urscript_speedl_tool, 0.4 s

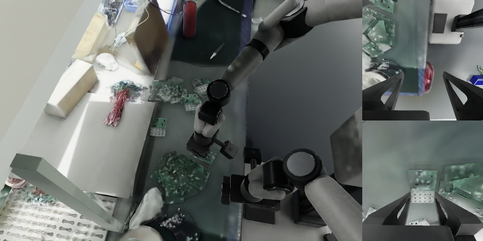R 70 791 355, 0 100 0, -50 0 -87, 53. L 170 682 160, 3 100 -2, 99 -3 -14, 89. Camera 821, 0 86 51, 100 0 0

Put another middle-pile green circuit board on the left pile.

speedl(in_tool([-0.002, -0.001, 0.001, 0.00, 0.00, 0.00]), a=5) # right
rq_move(142) # right
speedl(in_tool([0.000, 0.000, 0.000, 0.00, 0.00, 0.00]), a=5) # left
rq_move(3) # left
